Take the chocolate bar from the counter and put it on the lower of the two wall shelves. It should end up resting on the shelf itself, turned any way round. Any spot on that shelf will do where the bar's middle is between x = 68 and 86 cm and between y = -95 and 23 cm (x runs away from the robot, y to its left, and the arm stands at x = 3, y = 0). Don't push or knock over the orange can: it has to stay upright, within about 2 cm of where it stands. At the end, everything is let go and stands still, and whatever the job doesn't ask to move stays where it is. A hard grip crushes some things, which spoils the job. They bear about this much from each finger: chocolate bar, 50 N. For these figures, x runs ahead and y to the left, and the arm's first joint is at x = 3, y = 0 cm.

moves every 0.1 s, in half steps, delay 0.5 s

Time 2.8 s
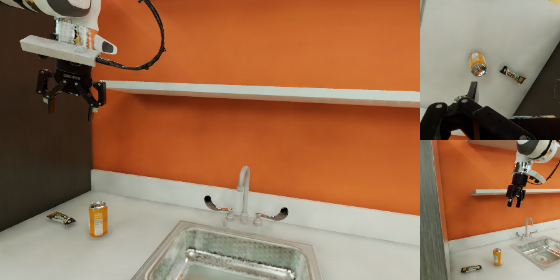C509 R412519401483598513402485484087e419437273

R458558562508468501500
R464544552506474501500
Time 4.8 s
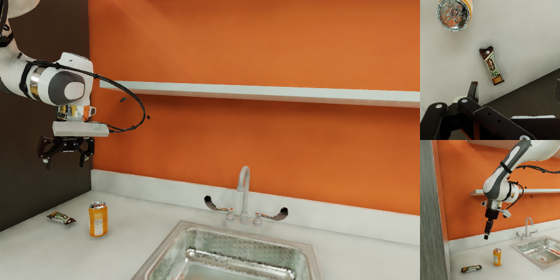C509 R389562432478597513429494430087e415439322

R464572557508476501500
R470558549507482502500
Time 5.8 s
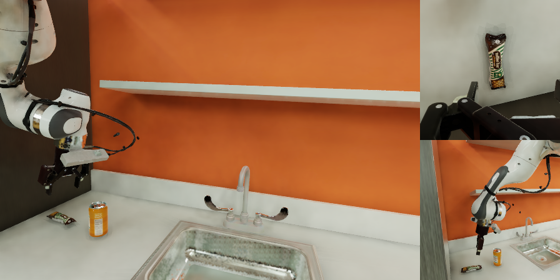C509 R379585444477597512448498414087e410452345

R493516521503496503500
R492514519
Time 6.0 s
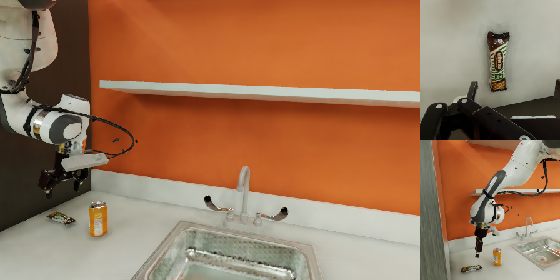C509 R378589445477597511451499413087e410454348

R492514519
R494514518505496503500
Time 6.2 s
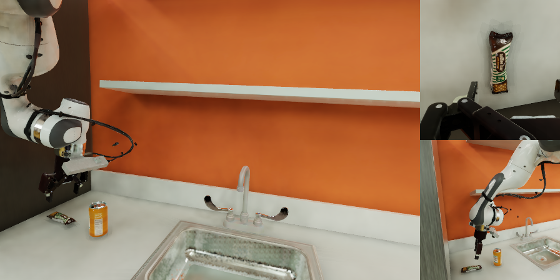C509 R377592446477597511452499412087e410456350

R494510518505496503500
R495506517
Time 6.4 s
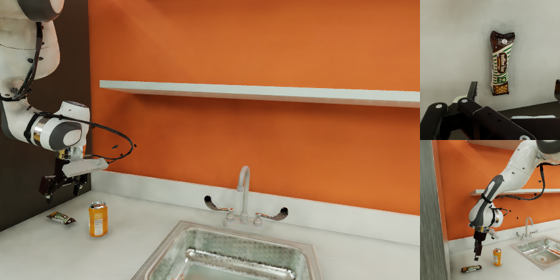C509 R377593446477597511453499412087e409457351

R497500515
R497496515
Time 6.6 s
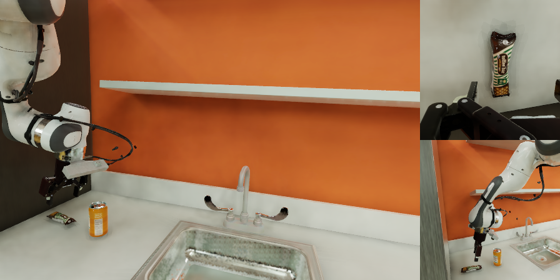C509 R377595447477597511453499412087e409458352

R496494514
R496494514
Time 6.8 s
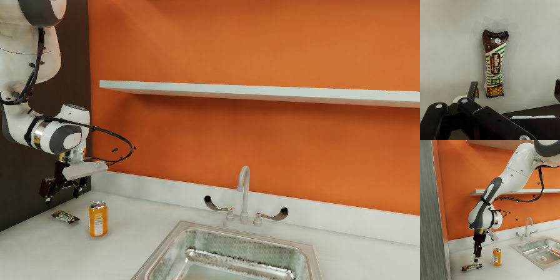C509 R376596447477597511453499412087e409459352

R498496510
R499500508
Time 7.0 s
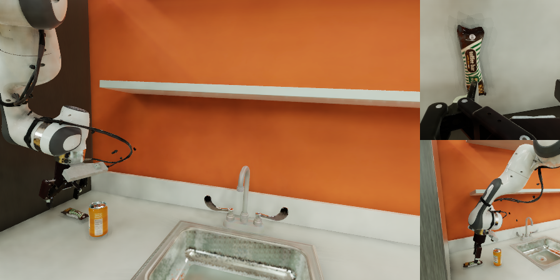C509 R376597447477597512453500412087e409459353

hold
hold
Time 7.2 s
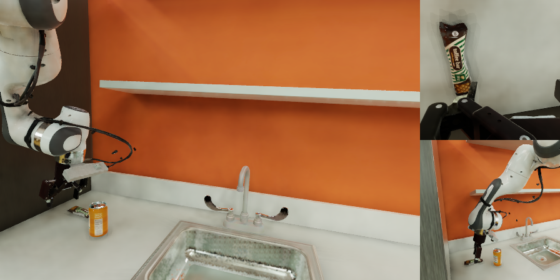C509 R376597447477597512454500411087e409460353

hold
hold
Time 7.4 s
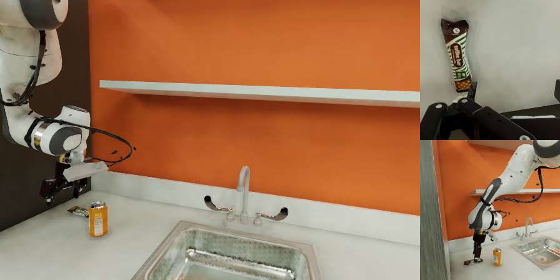C509 R376596448476596512454500411087e410460353

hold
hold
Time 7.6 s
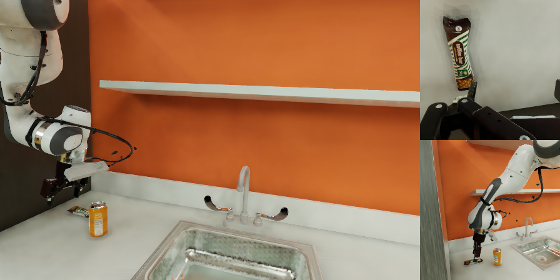C509 R376596449475596513454500411087e410460353

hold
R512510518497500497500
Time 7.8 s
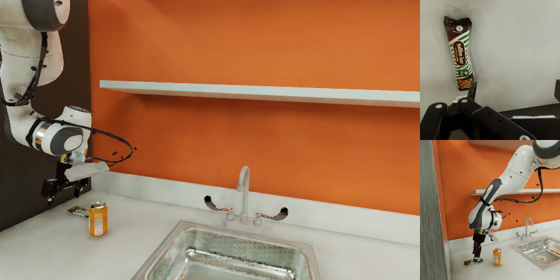C509 R376596449475596513454500411087e410460354

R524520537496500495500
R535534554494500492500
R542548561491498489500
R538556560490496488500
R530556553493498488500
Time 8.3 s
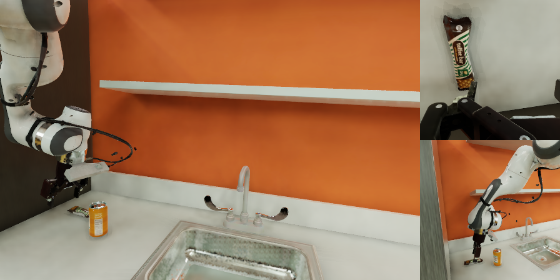C509 R376596449475596513454500411087e410460354

R519550543494498489500
R511534527494500492500
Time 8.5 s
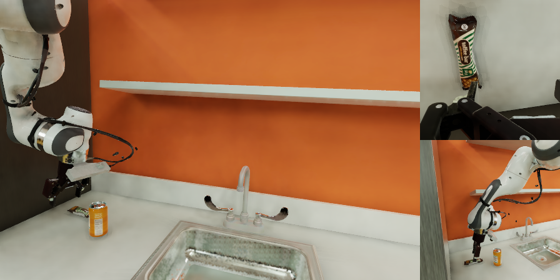C509 R377597452475596513454501411087e410462355

R505528519494500492500
R506524513494500492500
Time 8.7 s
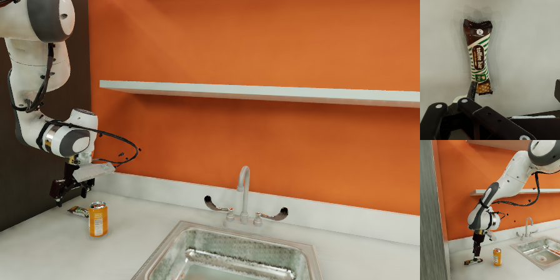C509 R380600456477597512454500411087e410465358

R506524511494500492500
R508524509495502494500
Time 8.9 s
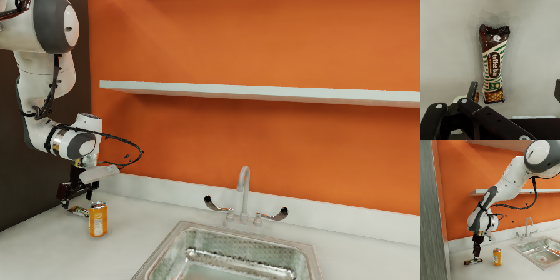C509 R382604460478597511455501411087e410469361

R508520507495502494500
R507520505495502494500
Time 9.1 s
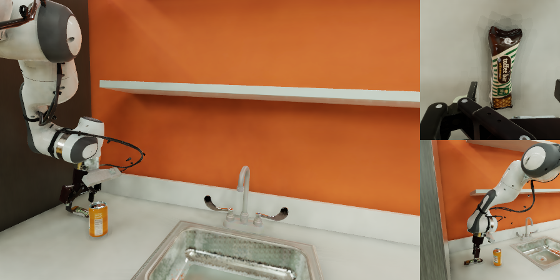C509 R383607462479597511456501410087e410473363

R505518503495502494500
R504520502495502494500
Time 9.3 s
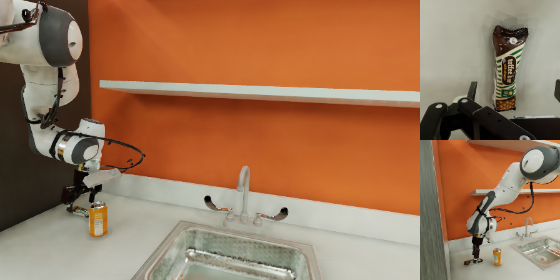C509 R383608463479597511456500410087e410474364

R506514501495502494460
R504510499495502494460
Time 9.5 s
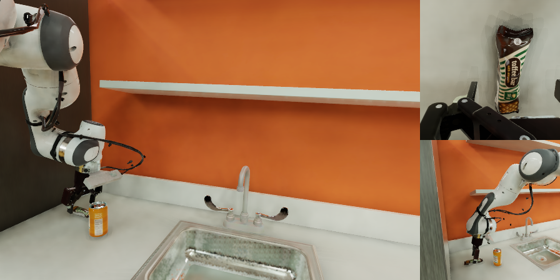C509 R383610464479597511456500410087e410476365

R504506499495502494460
R506502498495502494460
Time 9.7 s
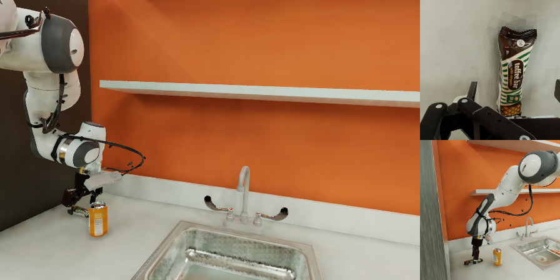C509 R383611465479597511456500410087e410477366

R505502496495502494460
R505500496495502494460
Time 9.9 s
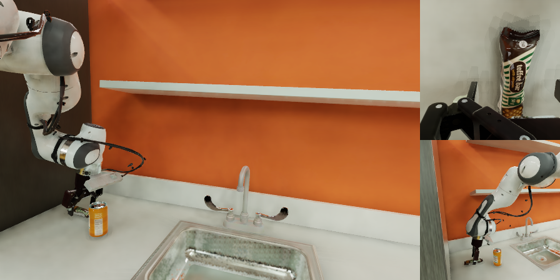C509 R383612465479597510456500410085e410478366

R505500496496502495460
R503500497497500497462
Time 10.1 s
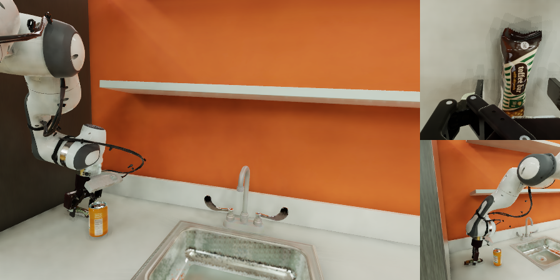C509 R383613465479597510456500410070e409479367

R503502497497500497470
R502502499499500498475
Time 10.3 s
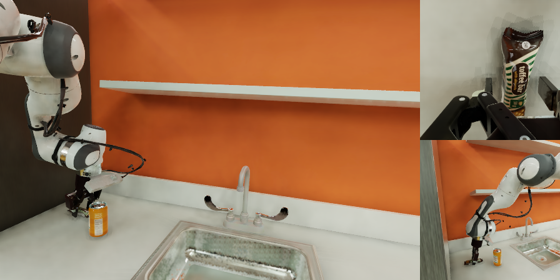C509 R383613465479597510456500410052e409479367

R502502499500500500475
R502502499500500500475
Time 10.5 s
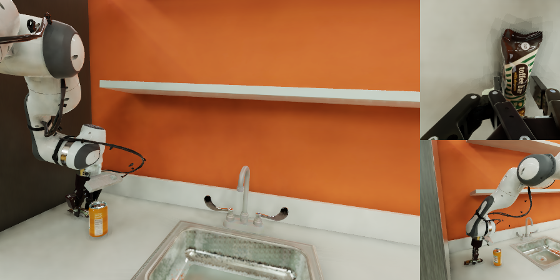C509 R383613465480598509455500410034e409479367

hold
hold
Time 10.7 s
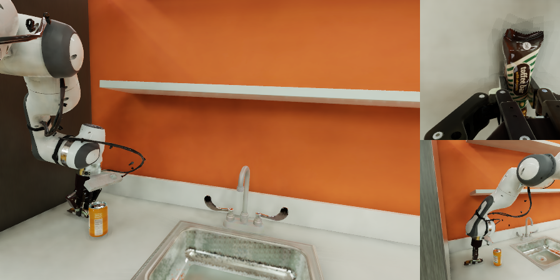C509 R383613465481598509455499411025e409479367

hold
hold
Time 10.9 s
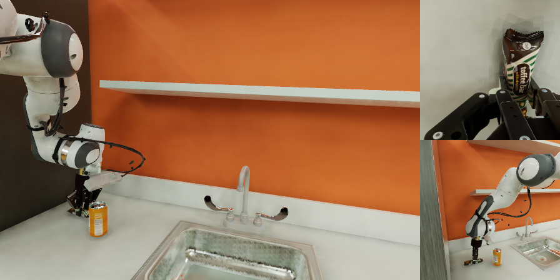C509 R383613465482598508455499411025e409479367

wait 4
R500476490
R498450481
R497406467503506500490
R497364451503510500490
R498332437504516502490
R500360439501514502490
R503360431501516502490
R510360426501520502490
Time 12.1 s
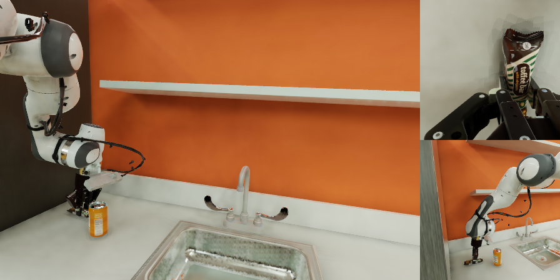C509 R383612465482598509455500411025e409478366

R513350423503524503490
R516336421504528505490
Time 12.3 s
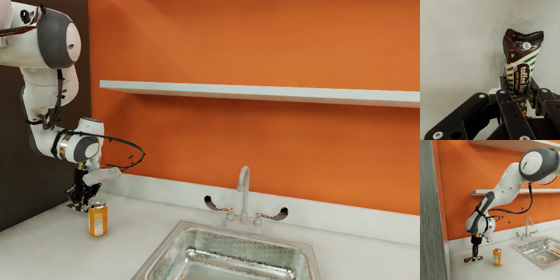C509 R383605464482598510453500412025e409473363

R509374431503520503490
R512372429503520503490
